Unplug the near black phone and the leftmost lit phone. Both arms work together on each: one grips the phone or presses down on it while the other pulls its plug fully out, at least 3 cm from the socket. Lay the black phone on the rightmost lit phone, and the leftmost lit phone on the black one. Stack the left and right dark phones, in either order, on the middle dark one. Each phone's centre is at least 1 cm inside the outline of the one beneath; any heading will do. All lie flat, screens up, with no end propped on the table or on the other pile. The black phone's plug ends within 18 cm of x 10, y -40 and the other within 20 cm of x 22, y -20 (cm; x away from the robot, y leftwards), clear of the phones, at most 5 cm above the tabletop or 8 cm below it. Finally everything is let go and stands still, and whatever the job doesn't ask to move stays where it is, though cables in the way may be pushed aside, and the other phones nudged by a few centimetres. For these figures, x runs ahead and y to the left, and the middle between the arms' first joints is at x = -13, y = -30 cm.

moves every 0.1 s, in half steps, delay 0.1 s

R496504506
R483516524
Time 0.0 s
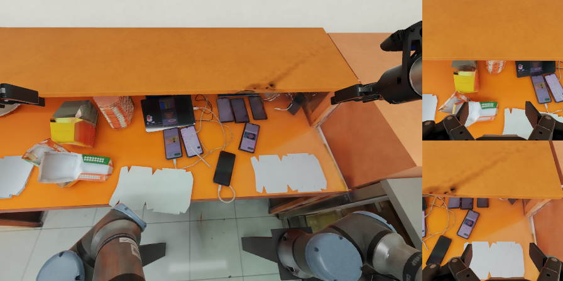C561 R598589334497588548600498509087 L393585321496587549600501508087

R464536549502500499500
R436562579504500498500
R410590603506500499500
R383620619508498498500
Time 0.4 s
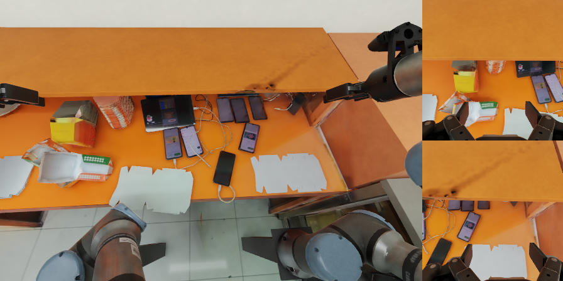C561 R595593339498588548600498509087 L393585321496587549600501508087

R359646626511498499500
R340670622511498499500
R373636590509498500500
R364650577509498500500
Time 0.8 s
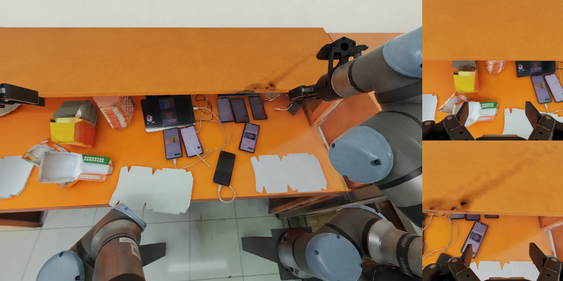C561 R579609354498586551600497509087 L393585321496587549600501508087

R358660560512498501500
R345680548513498503500
R341692530515498504500
R347694512515498504500
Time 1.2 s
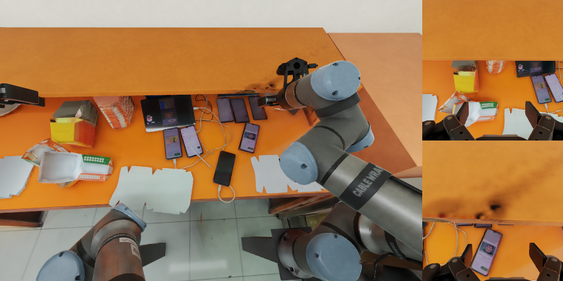C561 R562628362497583555599497510087 L393585321496587549600501508087

R361684491516498505500
R381668477514498506500
R401648467513498507500
R421624463512498505500
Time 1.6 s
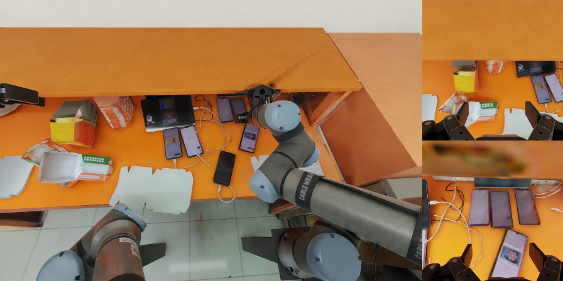C561 R545651363495580560599498511087 L393585321496587549600501508087

R442596464509498504500
R459568471506498504500
R475542481
R486524489
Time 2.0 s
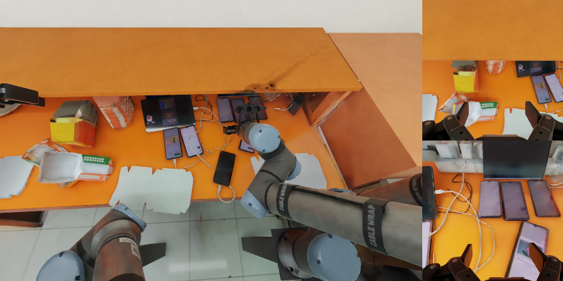C561 R537663359493577563599499511087 L393585321496587549600501508087

R493512495
R496506497
hold
hold
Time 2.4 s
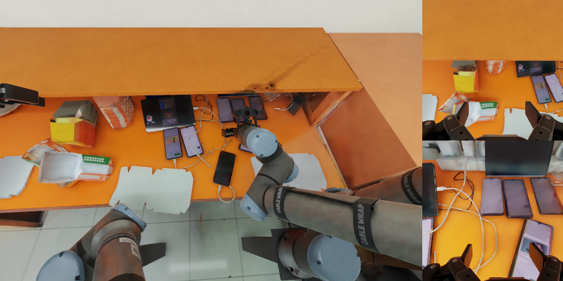C561 R536665358493577564599500512087 L393585321496587549600501508087

hold
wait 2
R495504512
R478518540503500501500
R457542580505500502500
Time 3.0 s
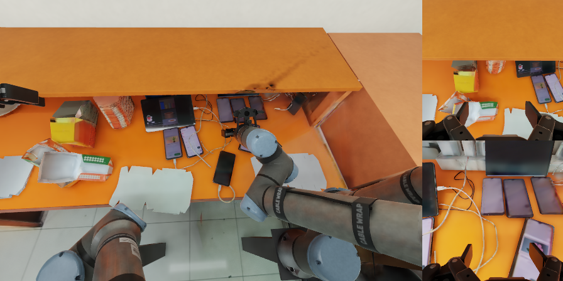C561 R536666358493577564599500512087 L393585321496587549600501508087

R444574617507500501500
R441602641509500500500
R448616642509500500500
R463608619507500501500
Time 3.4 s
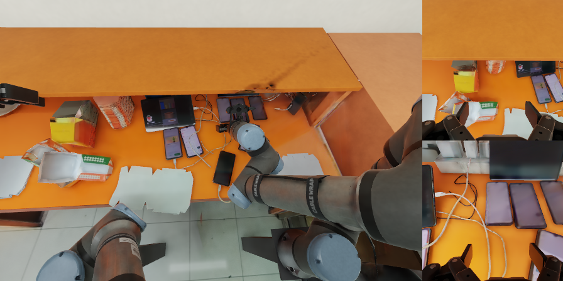C561 R530673370492575566599500512087 L393585321496587549600501508087

R479580584
R489550550
R496528527
R498512514
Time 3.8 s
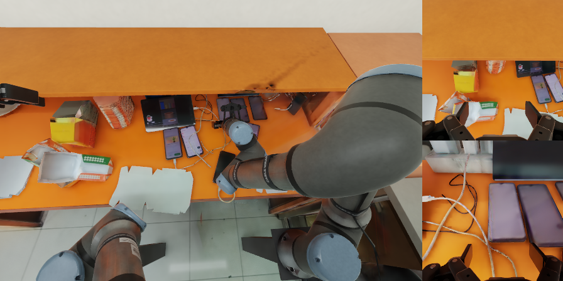C561 R526683381492573567599500512087 L393585321496587549600501508087

R499506507
R500502504
hold
hold
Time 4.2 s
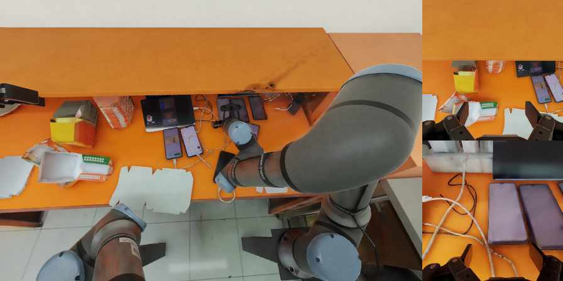C561 R526685382492573568599500512087 L393585321496587549600501508087

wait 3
R500508504
R499516512
R499524516
R500530518
R502530517
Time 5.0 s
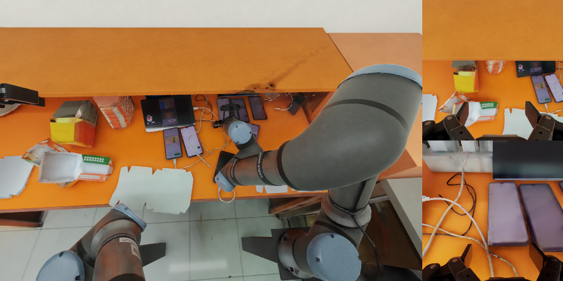C561 R526686383492573568599500512087 L393585321496587549600501508087

R504530516
R511522513
R516516510
R523510506
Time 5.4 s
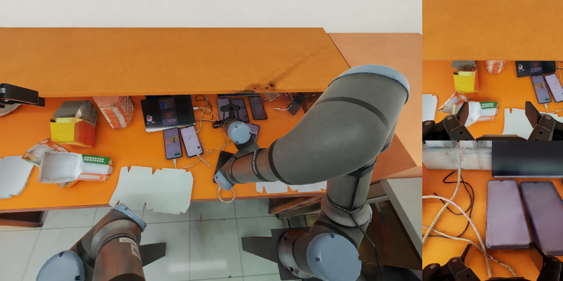C561 R526689385492573568599500512087 L393585321496587549600501508087

R527506504
R529504504
R530502503
R524492504
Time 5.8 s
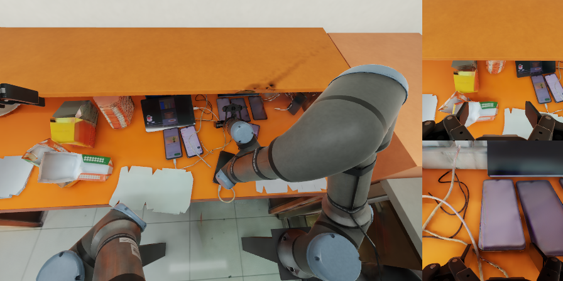C561 R529690386492573568599500512087 L393585321496587549600501508087

R517482503
R506474508503500501500
R498470514
R493470521506500499500
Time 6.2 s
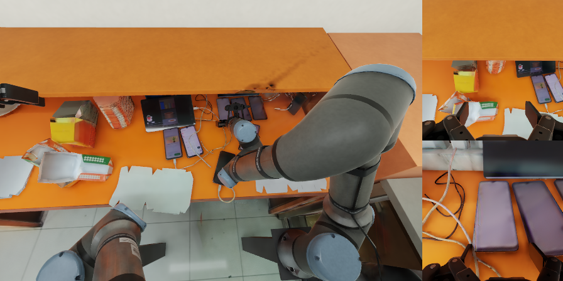C561 R531689387492573568599500512087 L393585321496587549600501508087

R489470528507500501500
R488470530509500500500
R487472531509500500500
R489478523507500501500
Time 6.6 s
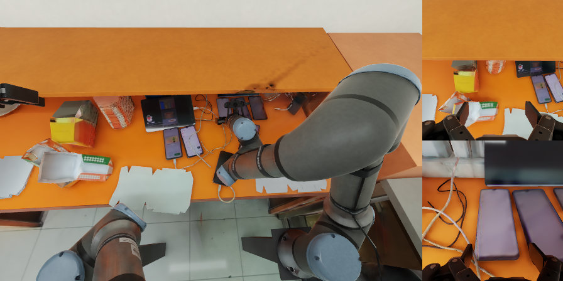C561 R530685389492571570599500512087 L393585321496587549600501508087

R493486517
R496492509
R498496505
hold
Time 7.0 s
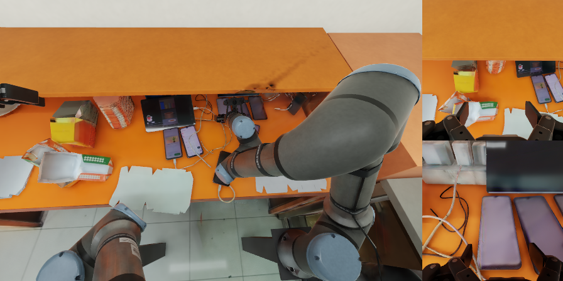C561 R529683392491570571599500512087 L393585321496587549600501508087

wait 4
R497504508
R496508518
R491510527
R489514532
R489516537
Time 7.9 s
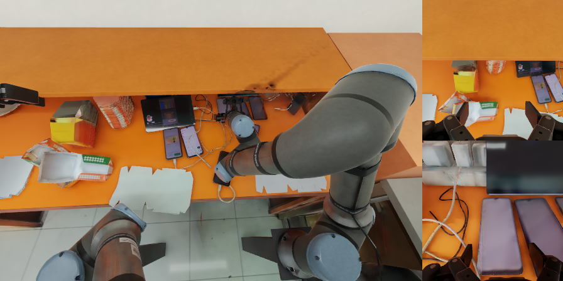C561 R529683394492569572599500512087 L393585321496587549600501508087

R489520537
R490522534
R493524530
R495524525
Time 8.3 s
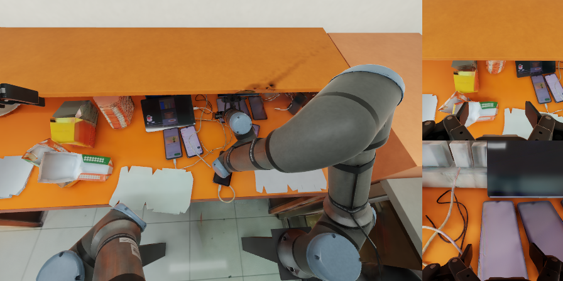C561 R527686398492569572599500512087 L393585321496587549600501508087

R497524521
R497520517
R496518513
R496514509
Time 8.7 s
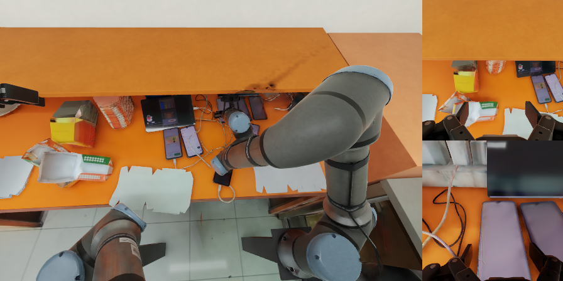C561 R527688401492569572599500512087 L393585321496587549600501508087

R496512506
R497508504
R499504503
R498500501500500500474
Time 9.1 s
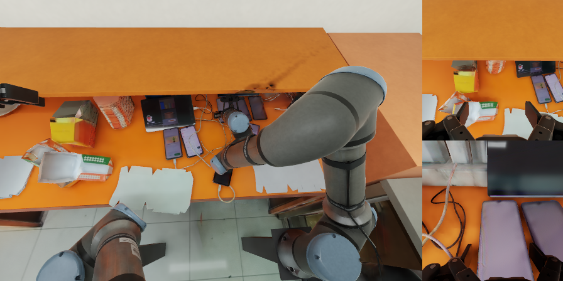C561 R527690402492569572599500512087 L393585321496587549600501508087

R498498501500500500474
R498496501500500500474
R500494500
R500490500500500500484
